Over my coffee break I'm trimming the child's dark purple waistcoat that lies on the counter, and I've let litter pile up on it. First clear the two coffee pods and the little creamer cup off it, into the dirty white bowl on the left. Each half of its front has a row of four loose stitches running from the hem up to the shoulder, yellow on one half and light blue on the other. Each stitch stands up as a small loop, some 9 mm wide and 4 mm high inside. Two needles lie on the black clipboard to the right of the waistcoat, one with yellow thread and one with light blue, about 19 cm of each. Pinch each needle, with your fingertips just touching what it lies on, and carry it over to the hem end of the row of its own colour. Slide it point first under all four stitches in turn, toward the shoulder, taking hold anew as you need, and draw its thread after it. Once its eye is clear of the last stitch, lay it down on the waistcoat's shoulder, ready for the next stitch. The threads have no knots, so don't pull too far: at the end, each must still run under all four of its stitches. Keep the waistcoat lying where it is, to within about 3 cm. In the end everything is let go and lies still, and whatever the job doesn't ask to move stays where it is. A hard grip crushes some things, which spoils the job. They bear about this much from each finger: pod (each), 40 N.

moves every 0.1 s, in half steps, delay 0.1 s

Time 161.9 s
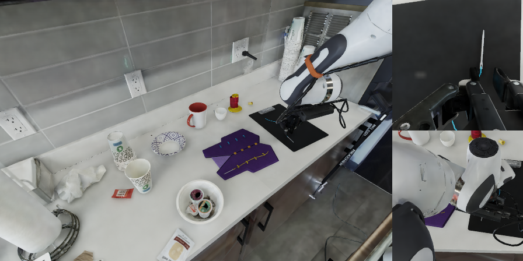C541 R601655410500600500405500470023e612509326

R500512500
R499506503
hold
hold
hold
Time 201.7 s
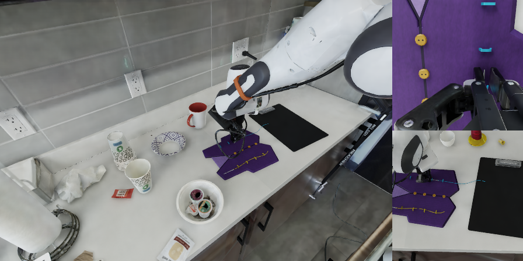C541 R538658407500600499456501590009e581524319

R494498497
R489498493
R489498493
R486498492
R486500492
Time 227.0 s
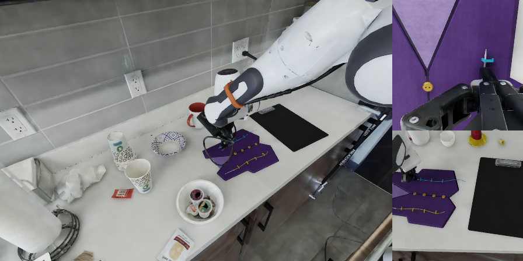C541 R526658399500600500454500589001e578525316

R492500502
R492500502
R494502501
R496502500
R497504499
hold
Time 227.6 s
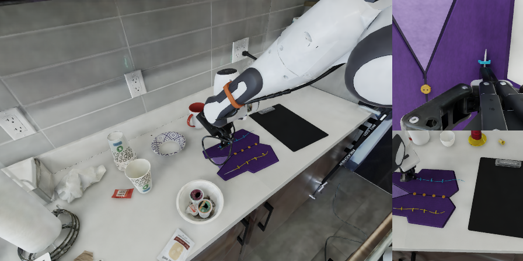C541 R525657399500600500455499589001e577525316

hold
hold
hold
R503498501499500498528
R503498501500500500528
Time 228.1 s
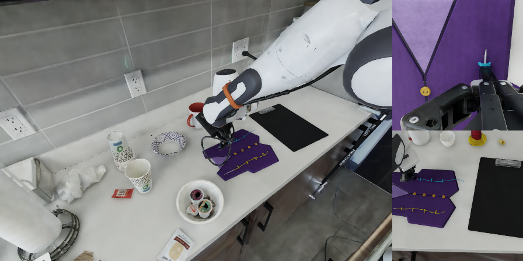C541 R525658399500600500455500589004e577526316

R501496502500500500524
R501494502500500500515
R491494496500500500505
R483496491
R479496487
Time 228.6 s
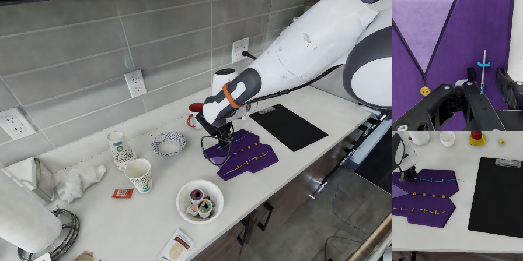C541 R524657399500600500455500589028e577526316

R480498486
R481500488
R482502489
R482504489
R483504491
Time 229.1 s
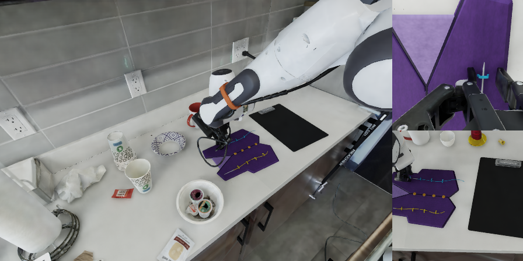C541 R521657397500600499455500589028e576526315

R486506492
R490506494
R494506497
R496504498
R497502499
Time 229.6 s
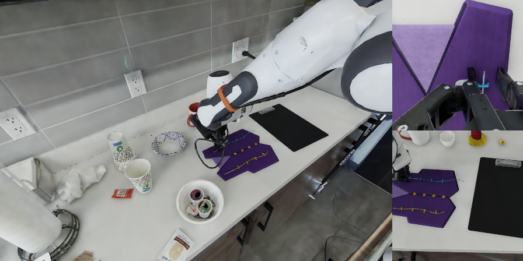C541 R519658396500600499455501589028e575527315

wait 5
R499500498
R500498500
R500498500500500500472
R500500500500500500472
R500498500500500500476
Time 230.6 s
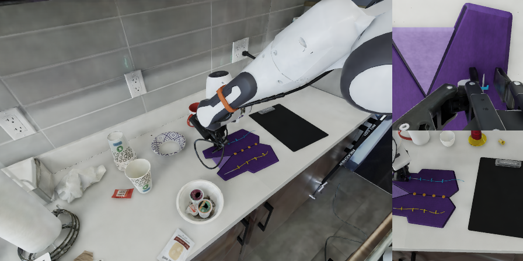C541 R519658396500600500455500589014e575527315

R502496499500500500486
R493496495
R485498490
R477498488
R473500486
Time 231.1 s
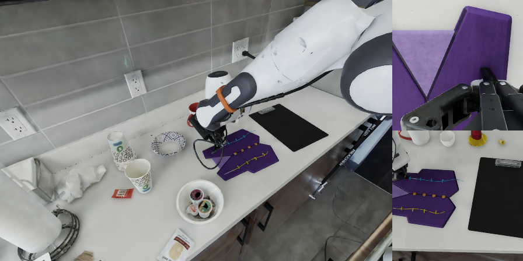C541 R518658395500600500455500589000e575527314

R470502485
R470502488
R472502488
R473502490
R479500491
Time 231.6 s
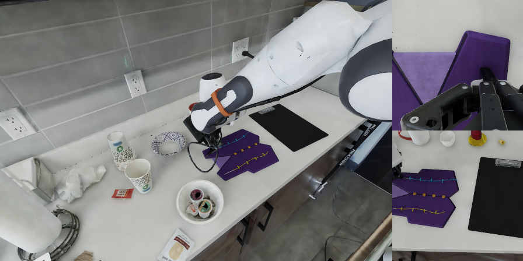C541 R513658392500600500455500589001e573528313

R480500493
R482500492
R480500493
R484500493
R489500497
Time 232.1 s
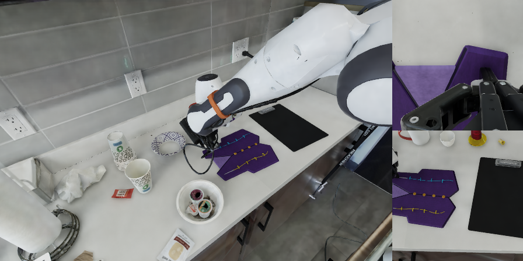C541 R509658390500600500455500589001e572529312

R495500499
hold
hold
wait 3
R498500501500500500522
R498502501500500500522
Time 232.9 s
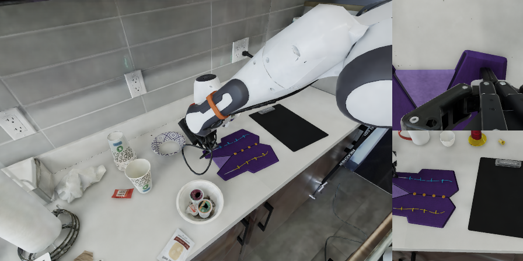C541 R508658390500600500455500589004e572529312

R500502500500500500518
R500502500500500500509
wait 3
R500470500
R500442500
R504414500
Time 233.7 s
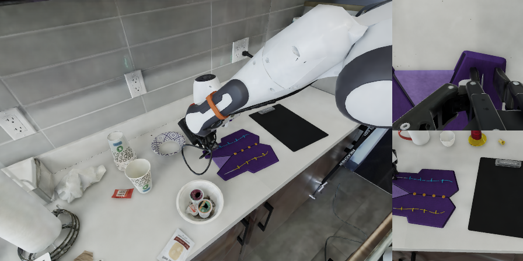C541 R508657390500600500455500589023e572528312

R512392497
R530378496498500501540
R547372493498500501540
R569374488498500501540
R588378484497500499540
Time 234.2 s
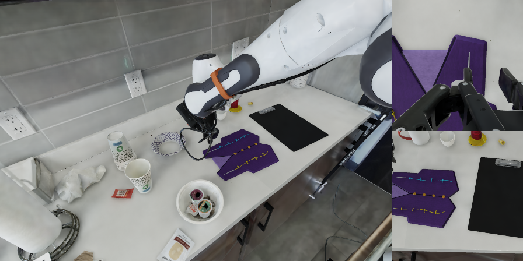C541 R509640393500600500455500589040e578521310

R598382478497500499540
R603386475498498501534
R604388472498498501524
R605390469497496502515
R575422466497496502506
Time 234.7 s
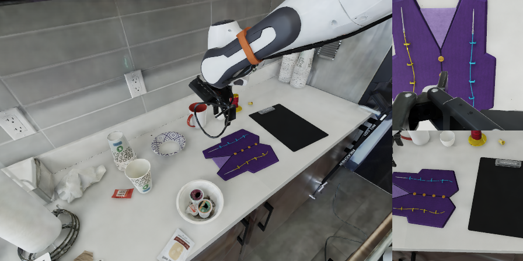C541 R524618396502600501456499590085e589508306

R549456465496496505500
R526486464496494505500
R514504469497494502500
R511508475498494501500
R509504479498494501500
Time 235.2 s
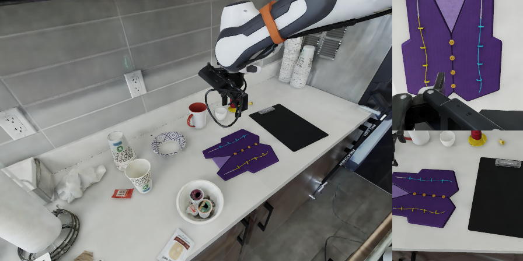C541 R531611394501600500457500590088e597502303

R507500484
R504496491
R502494496
R500496500
hold
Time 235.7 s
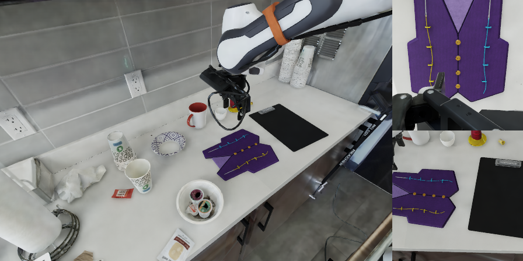C541 R532610392501600500455501589088e598501302

R497502502
R495502503
R495504503
R495502503
R495502503
R497502502
R497502502
R497502502
R497502502
R498502504
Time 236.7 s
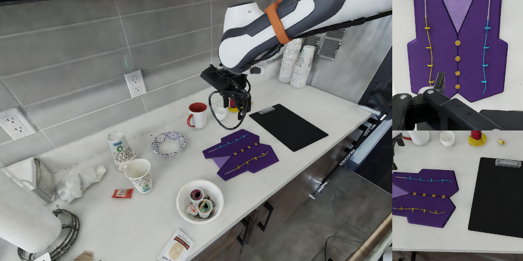C541 R532610391500600500455500589088e599501301

R498502504
R498502504
R498500504
R498500504
R498498504
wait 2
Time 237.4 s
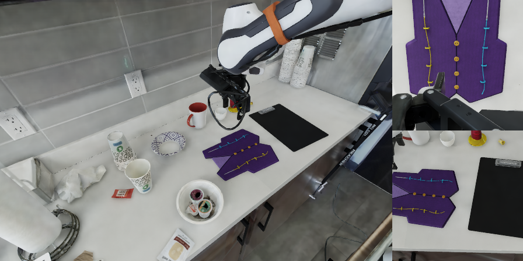C541 R532611392500600500455500589088e598501302

done
